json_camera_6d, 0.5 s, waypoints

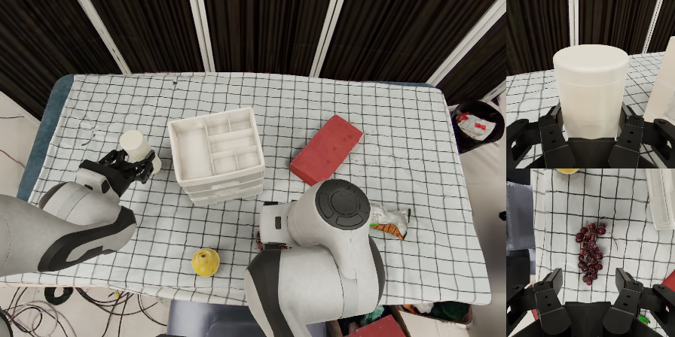R 86 161 663, -8 36 93, 1 -93 36, 62. L -320 -48 820, 32 -69 64, 94 31 -14, 58. Camera 861, -1 -36 -93
{"right": {"position": [0.086, 0.161, 0.663], "rotation": [-0.997, -0.040, -0.068, 0.013, -0.932, 0.361], "gripper": 0.062}, "left": {"position": [-0.320, -0.048, 0.820], "rotation": [0.105, -0.651, -0.752, 0.940, 0.311, -0.139], "gripper": 0.058}}

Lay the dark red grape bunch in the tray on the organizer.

{"right": {"position": [0.087, 0.176, 0.702], "rotation": [-0.999, -0.052, 0.011, 0.052, -0.928, 0.368], "gripper": 0.062}, "left": {"position": [-0.320, -0.051, 0.833], "rotation": [0.101, -0.635, -0.766, 0.939, 0.316, -0.138], "gripper": 0.018}}
